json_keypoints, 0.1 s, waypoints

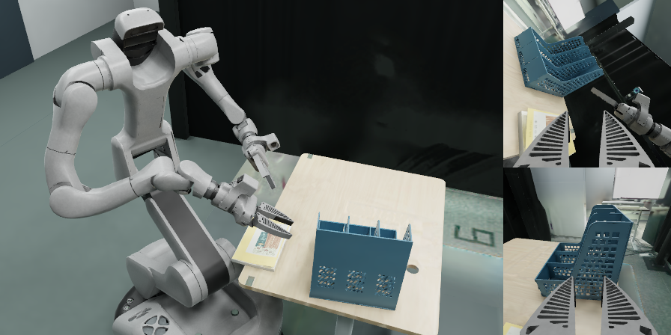R 339 144 193, 66 59 -47, 67 -74 0, 49. L 97 284 169, 90 -43 -4, -18 -46 87, 57. Base. Camera 1086 -619 1136, -63 53 -56, 64 77 0
{"right": {"points": [260.2, 72.6, 249.0, 316.0, 169.2, 192.9, 362.1, 117.9, 192.8]}, "left": {"points": [-10.9, 336.1, 174.0, 90.2, 266.5, 202.5, 103.9, 301.8, 135.1]}, "base": [0.0, 0.0, 0.000]}

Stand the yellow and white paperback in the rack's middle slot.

{"right": {"points": [258.9, 72.8, 247.6, 314.8, 169.7, 191.7, 361.5, 117.3, 191.8]}, "left": {"points": [-47.3, 315.2, 143.8, 60.7, 257.8, 175.0, 68.1, 285.3, 102.1]}, "base": [0.2, 0.2, 0.001]}
